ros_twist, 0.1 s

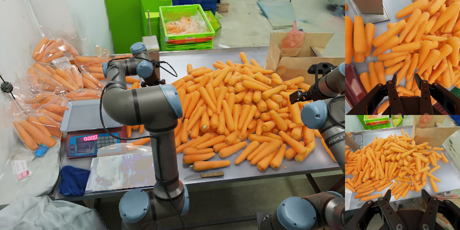R 375 -360 419, 49 0 -87, 2 -100 0, 88. L 650 272 192, 4 -28 -96, -13 -95 27, 56. Camera -358 134 1091, 69 4 -73, 5 -100 0

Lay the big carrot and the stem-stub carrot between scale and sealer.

right_twist: {linear: {x: 0.000, y: 0.000, z: 0.000}, angular: {x: 0.00, y: 0.00, z: 0.00}}
right_gripper: {position: 0.088}
left_twist: {linear: {x: -0.151, y: -0.209, z: 0.006}, angular: {x: -0.23, y: -0.12, z: 0.19}}
left_gripper: {position: 0.056}
